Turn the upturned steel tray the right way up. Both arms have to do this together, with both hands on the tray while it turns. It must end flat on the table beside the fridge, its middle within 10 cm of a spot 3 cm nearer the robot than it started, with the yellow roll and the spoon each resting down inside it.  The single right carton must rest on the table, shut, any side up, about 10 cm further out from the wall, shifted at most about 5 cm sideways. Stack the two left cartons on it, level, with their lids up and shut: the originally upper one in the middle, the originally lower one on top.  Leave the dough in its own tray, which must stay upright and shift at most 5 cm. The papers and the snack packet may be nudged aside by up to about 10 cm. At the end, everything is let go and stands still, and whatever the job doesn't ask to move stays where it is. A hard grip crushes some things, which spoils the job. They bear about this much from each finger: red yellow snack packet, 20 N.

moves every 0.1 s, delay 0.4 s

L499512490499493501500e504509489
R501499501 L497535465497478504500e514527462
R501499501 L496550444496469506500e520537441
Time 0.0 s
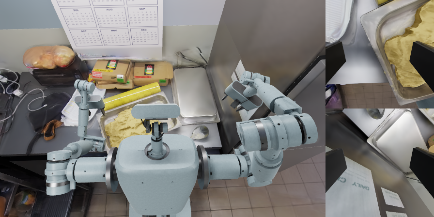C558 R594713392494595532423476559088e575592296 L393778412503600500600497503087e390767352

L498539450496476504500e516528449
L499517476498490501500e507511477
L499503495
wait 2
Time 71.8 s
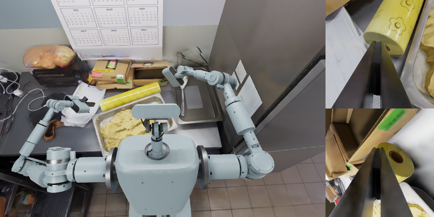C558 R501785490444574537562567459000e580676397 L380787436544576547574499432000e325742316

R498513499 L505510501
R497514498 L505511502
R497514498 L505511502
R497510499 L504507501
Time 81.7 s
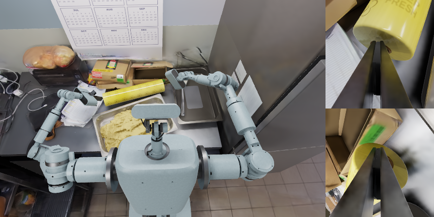C558 R507790492449575542559566453000e584679398 L390787451545579542568501427000e334745335

R504482502500502500500 L511480502501501498500
R506482503499502500500 L513482502
R506483504499503500500 L513483503501502499500
R506485505 L514484504
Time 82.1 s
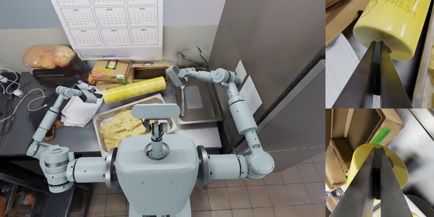C558 R510782492450576542558565451000e585672397 L393779451546578542568501426000e334743338

R506487505500502499500 L514486504
R502492502 L509491502
R497497500 L504496501
R496500499e503503501 L503499500
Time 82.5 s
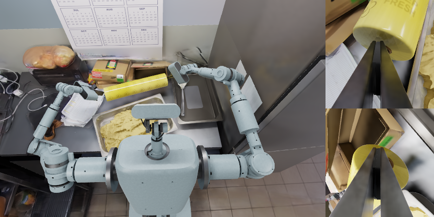C558 R513776494452577543557564449000e586667396 L397773452547577542566500425000e335741340

R496499498 L503498500
R496499498 L503498500
R496499499 L503498500
R496499499 L503498500
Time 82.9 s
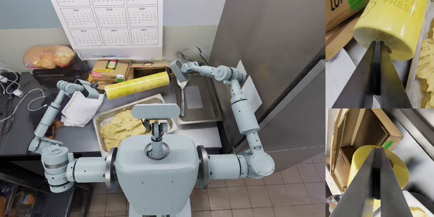C558 R516774495454577544557563448000e586664396 L399771453547577542566501425000e336741343

R496499499 L503499500
R501499498499501501500 L508498498500501499500
R506499497499503500500 L514498496
R509498498499504500500 L516498496501502499500
R509498498499503500500 L516498496
R509498498499503499500 L516498495500502498500
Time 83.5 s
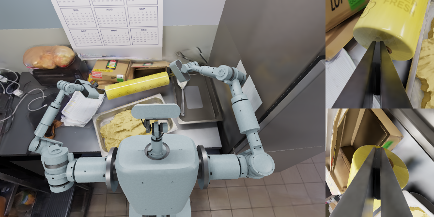C558 R516774495454577544556563447000e587664396 L400770453547577542566500425000e336741343

R509498497499503499500 L516498495
R508499497499503500500 L516498496501501499500
R505499498 L512499497
R505499498500502500500 L512499496500502499500
